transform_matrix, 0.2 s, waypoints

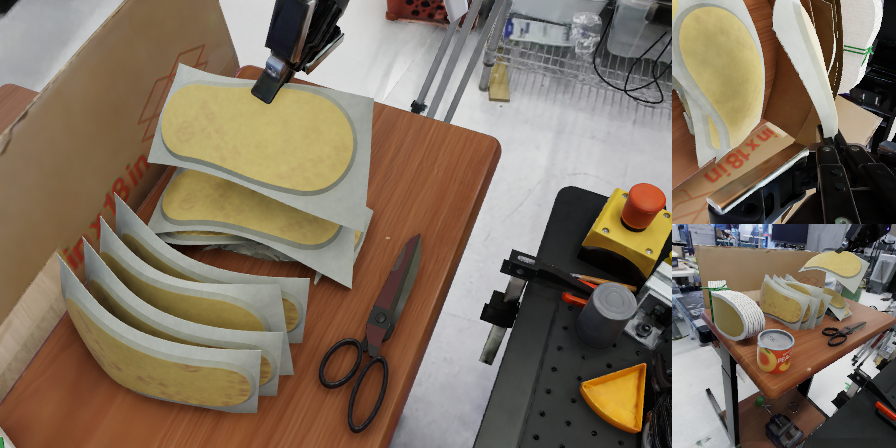R 617 -82 188, 26 77 -59, -3 62 79, 5. Camera 363 353 670, 23 -54 -81, -92 -40 0
matrix: -0.966 -0.031 0.255 0.617 0.182 0.617 0.765 -0.082 -0.181 0.786 -0.591 0.188; gripper: 0.005

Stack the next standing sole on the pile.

matrix: -0.975 -0.037 0.219 0.629 0.167 0.528 0.833 -0.087 -0.147 0.849 -0.508 0.144; gripper: 0.000
